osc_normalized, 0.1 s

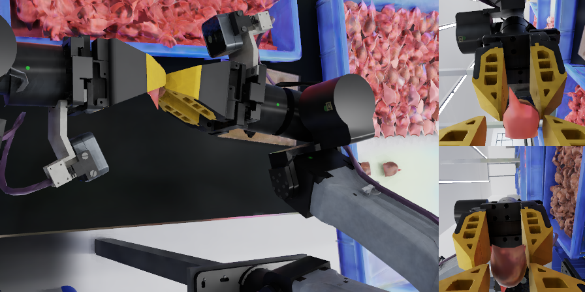R 262 -15 208, 16 99 -1, -3 -1 -100, 24. L 263 12 214, 0 -100 0, 4 0 -100, 36. Camera 158 209 708, 7 -49 -87, -4 -87 49

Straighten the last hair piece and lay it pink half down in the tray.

[0.002, -0.002, -0.005, -0.002, 0.010, 0.003, 0.58, 0.000, -0.002, 0.002, 0.000, 0.000, 0.000, 0.20]
